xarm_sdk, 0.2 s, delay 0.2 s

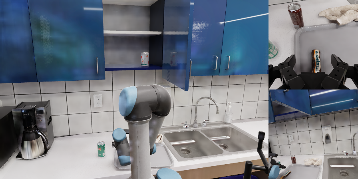R 444 145 114, 69 -19 -70, -27 -96 0, 79. Camera -686 313 784, 95 -20 -22, -21 -98 0
arm.set_servo_cartesian([444.3, 145.5, 114.3, -179.7, -45.8, -15.7])
arm.set_gripper_position(791)

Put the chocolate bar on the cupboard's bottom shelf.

arm.set_servo_cartesian([424.6, 142.4, 91.5, -180.1, -45.1, -15.5])
arm.set_gripper_position(793)
